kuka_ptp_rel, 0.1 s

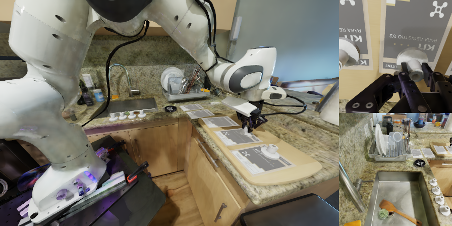R joints -36 37 -1 -93 1 142 -4, 599 -450 229, 18 -13 -98, 57 82 0, 26. Camera 41 -440 534, 66 60 -46, 66 -75 -2

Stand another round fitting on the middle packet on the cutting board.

PTP_REL {A1 -0.07, A2 -0.03, A3 0.08, A4 -0.05, A5 -0.07, A6 0.02, A7 0.04}
GRIP(0.0)
